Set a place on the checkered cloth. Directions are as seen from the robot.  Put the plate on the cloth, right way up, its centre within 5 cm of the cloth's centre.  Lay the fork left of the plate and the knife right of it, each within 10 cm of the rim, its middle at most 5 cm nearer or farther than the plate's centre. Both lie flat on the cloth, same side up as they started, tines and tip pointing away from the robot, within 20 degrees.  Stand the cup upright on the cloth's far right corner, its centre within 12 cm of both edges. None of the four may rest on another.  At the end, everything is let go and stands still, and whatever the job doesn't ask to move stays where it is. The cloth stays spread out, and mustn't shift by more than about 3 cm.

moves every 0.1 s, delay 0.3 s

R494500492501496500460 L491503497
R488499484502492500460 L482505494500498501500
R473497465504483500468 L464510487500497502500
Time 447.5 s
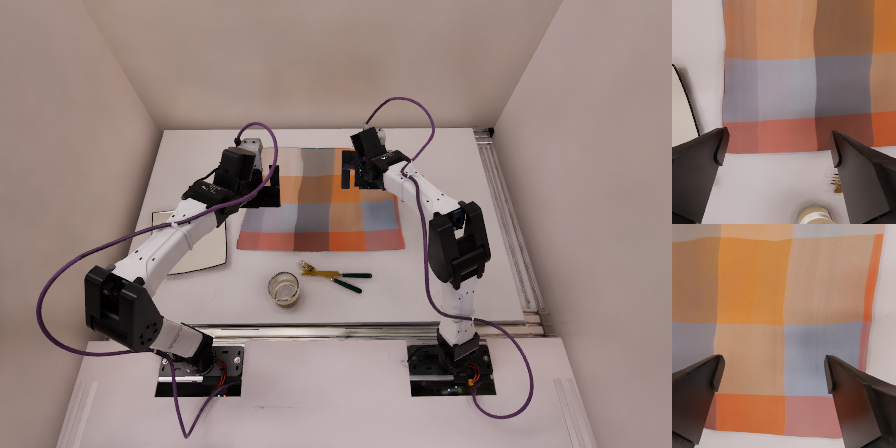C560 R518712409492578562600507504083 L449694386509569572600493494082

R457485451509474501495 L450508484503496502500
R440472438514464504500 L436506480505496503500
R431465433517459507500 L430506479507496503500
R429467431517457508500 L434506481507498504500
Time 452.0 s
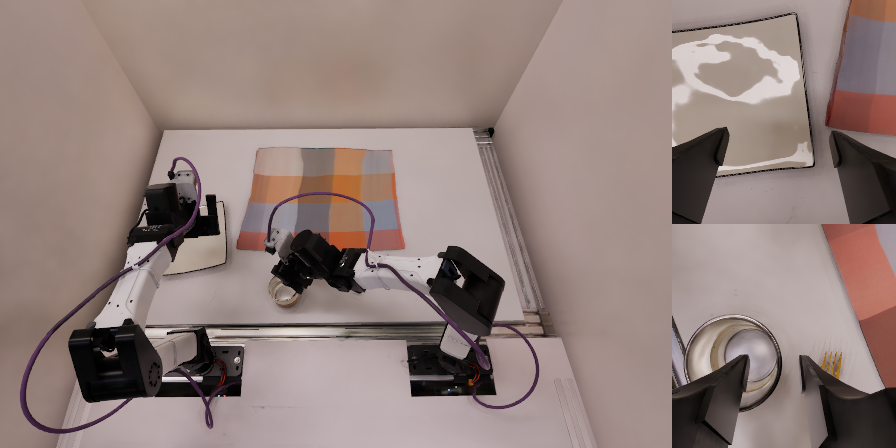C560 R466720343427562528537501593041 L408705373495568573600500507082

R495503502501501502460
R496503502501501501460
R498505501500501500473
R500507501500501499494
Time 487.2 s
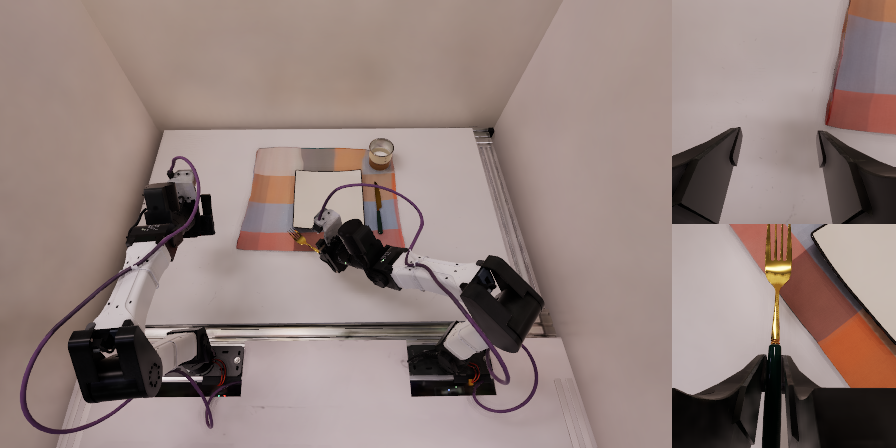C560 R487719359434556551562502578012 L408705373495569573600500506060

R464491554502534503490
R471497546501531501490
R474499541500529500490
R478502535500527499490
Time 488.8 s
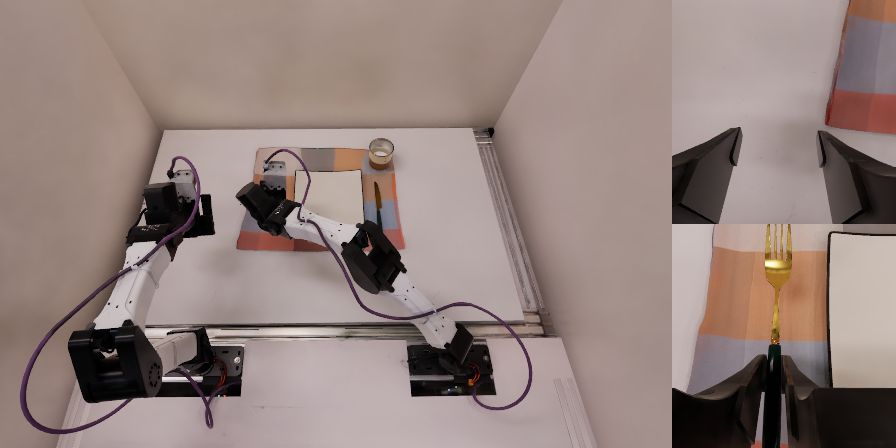C560 R454727404494550586600507503012 L408705373495569573600500506060

R503511495500502494490
R503508495501502495490
R503508495501502495490
R503506495501502495517
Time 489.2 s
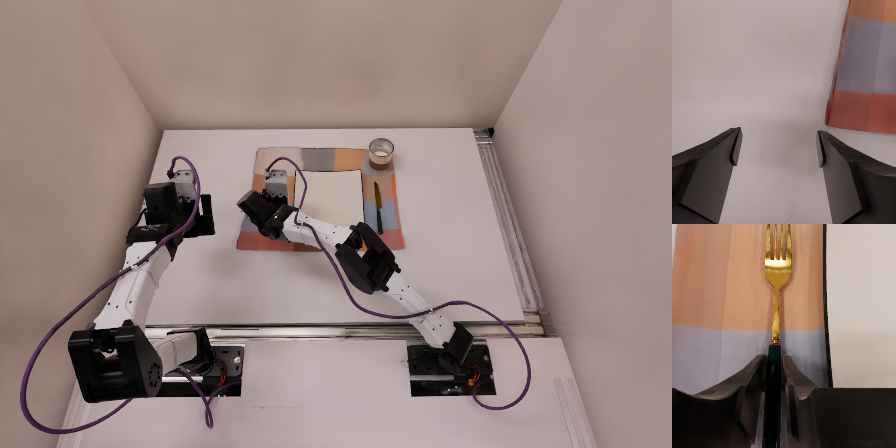C560 R455735404498553585600503500012 L408705373495569573600500506060

R503505495501502495517
R503505495501502495516
R502505495501502495500
R501504496500501496500
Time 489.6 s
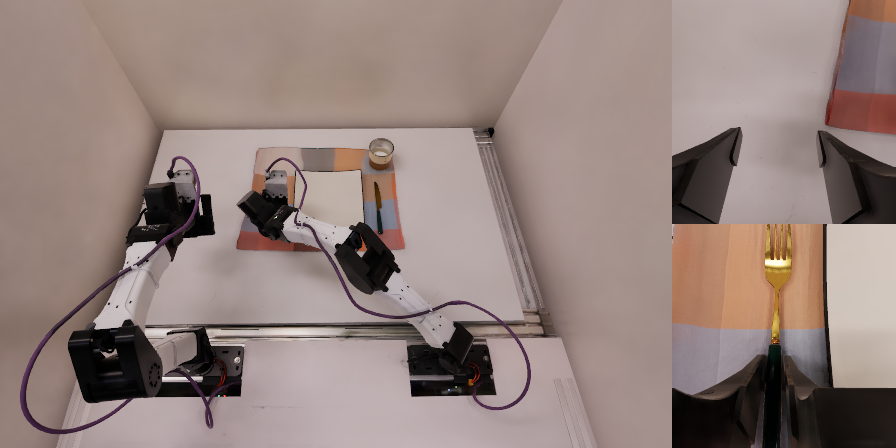C560 R455736404499553585600502500019 L408705373495569573600500506060

R501502498
R502502499
R499493502500500501500
R496484505501500502500
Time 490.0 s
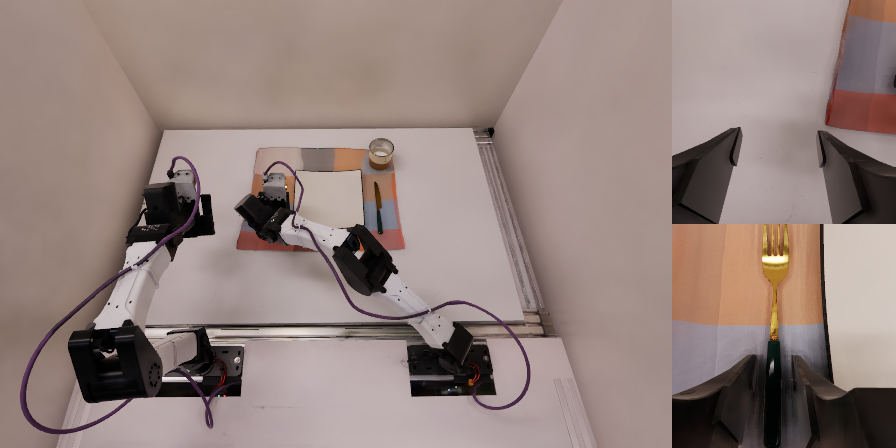C560 R455736403502552586600499498028 L408705373495569573600500506060

R496468505503500505500
R496455504504500508500
R506448501504499508500
R514435500504498509500
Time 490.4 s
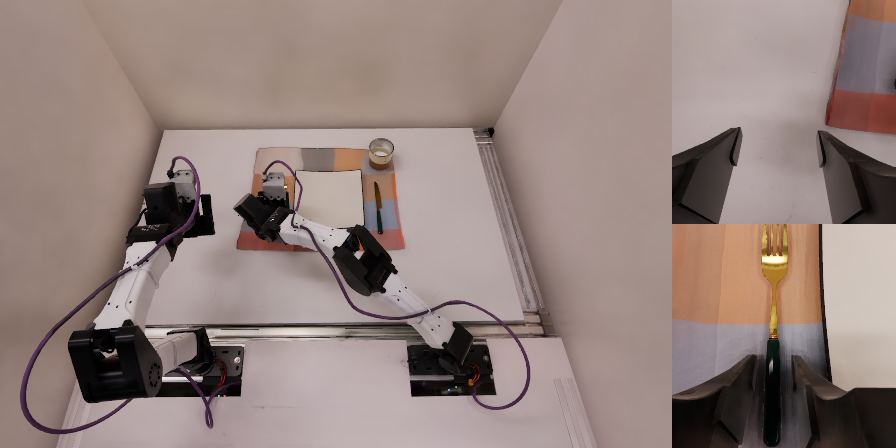C560 R455735403502552585600499498028 L408705373495569573600500506060

R528432498502495508532
R535434501501493508532
R547446501498490505523
R557457502496489503500
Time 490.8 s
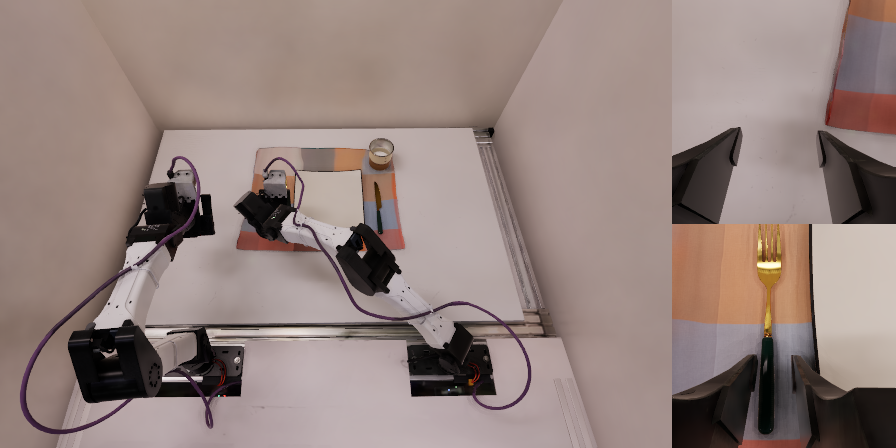C560 R457730401502552585600498499032 L408705373495569573600500506060

R561466500495487500500
R559467497494485500500
R545468496496485501500
R533471495497485502500
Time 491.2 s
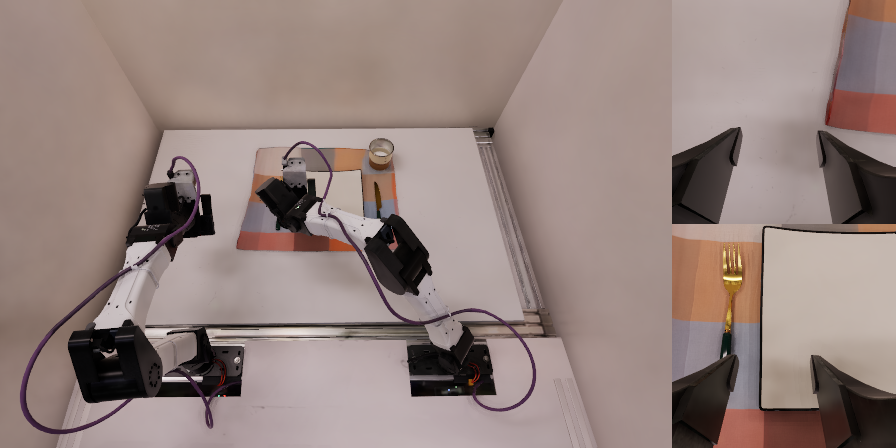C560 R474718399498556583600498503059 L408705373495569573600500506060

R515478496499488503500
R504486496500490503500
R498490498501493504500
R498491498501494504500
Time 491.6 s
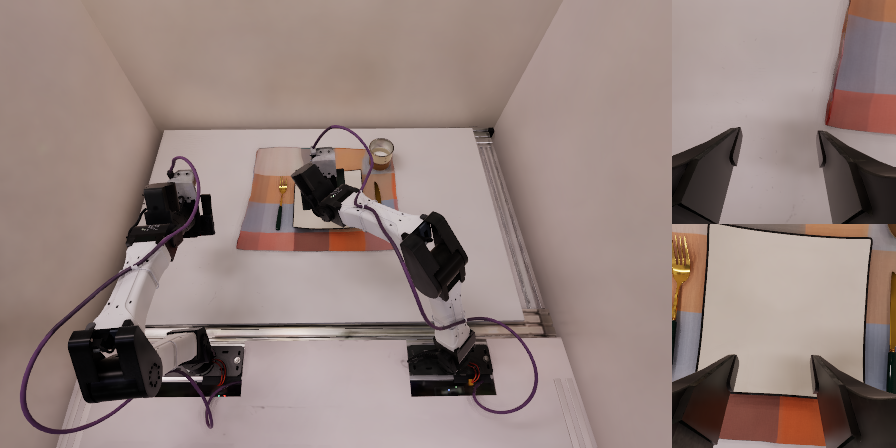C560 R491711399494561579599496510059 L408705373495569573600500506060

R498489500502495504500
R498487500502496505500
R499487501502497504500
R499487502502498504500
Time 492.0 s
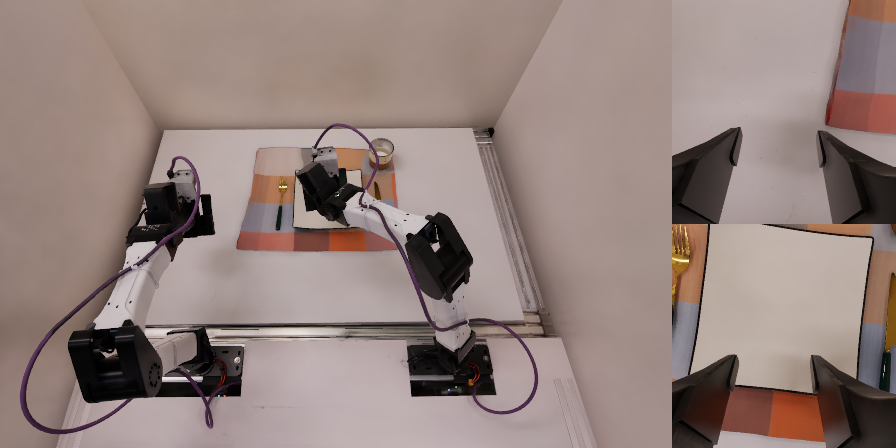C560 R491711398491563577599495515059 L408705373495569573600500506060

R499492502502499503500
hold
R501504500
R500504499
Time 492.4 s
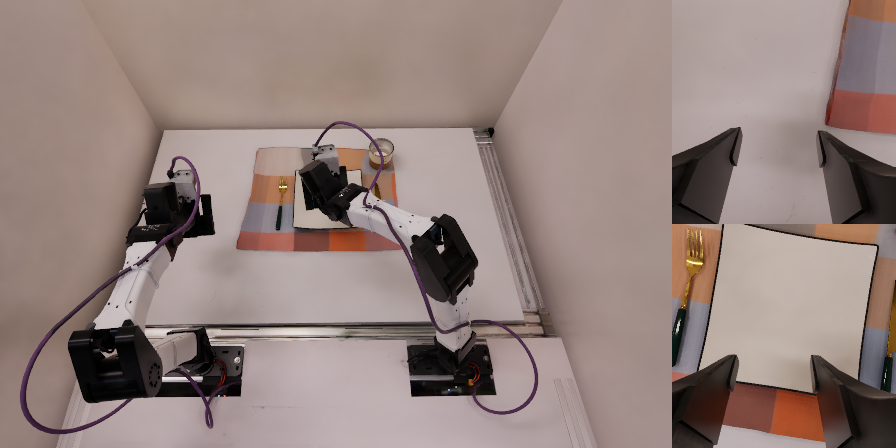C560 R490708398486561578598499518059 L408705373495569573600500506060

R500503500
R500503500
R500503500
R500503500
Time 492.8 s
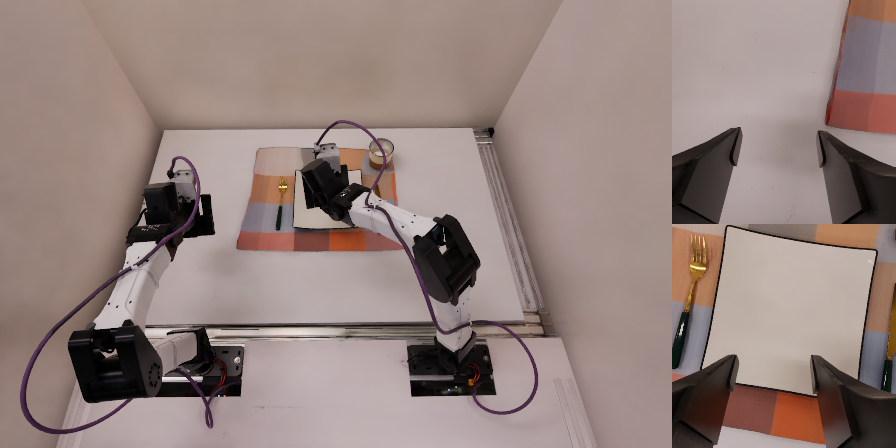C560 R491708398486560579598500518059 L408705373495569573600500506060

R500503500
R500503500
R500503500
R500503500
R500503500
R500503500
R500502500
R500503500
R500502500
R500502500
R500502500
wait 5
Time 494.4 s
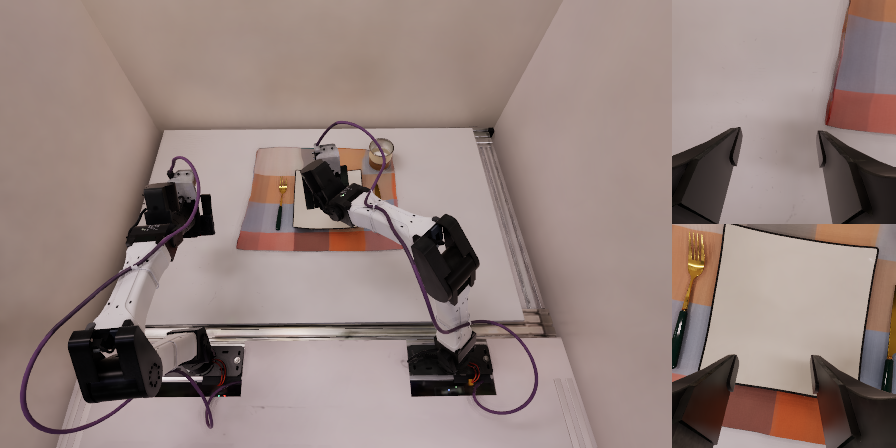C560 R491708398486561578598499518059 L408705373495569573600500506060

hold
hold
hold
hold
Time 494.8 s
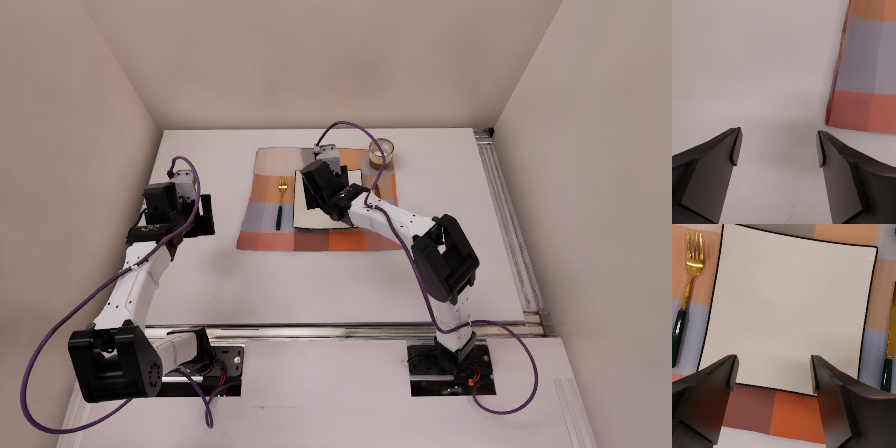C560 R491709398486561578598499518059 L408705373495569573600500506060

done
